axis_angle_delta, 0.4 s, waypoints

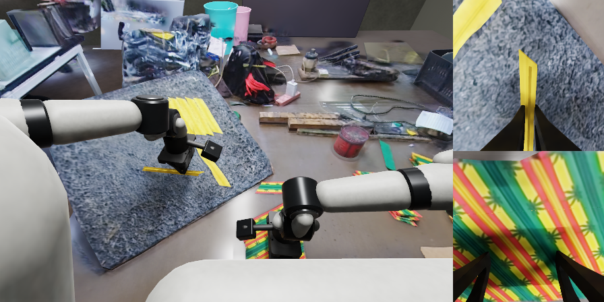R 289 -72 14, 0 0 -100, 100 -7 0, 63. L 457 178 124, 0 -1 -100, -98 21 0, 8. Base. Camera 62 59 597, 70 0 -71, 0 -100 0

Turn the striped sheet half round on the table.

right position: -1.9 -0.4 -0.3; rotation: -0.05 0.09 0.99 17.6; gripper: 6.4
left position: 0.0 0.0 0.0; gripper: 0.1
base: 0.0 0.0 0.0
